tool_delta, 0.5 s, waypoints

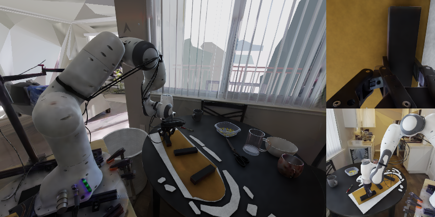R 28 600 833, 1 100 0, -97 1 -23, 37. Camera 627, 0 39 92, 100 0 0

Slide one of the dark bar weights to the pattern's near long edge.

R493509500499500497463
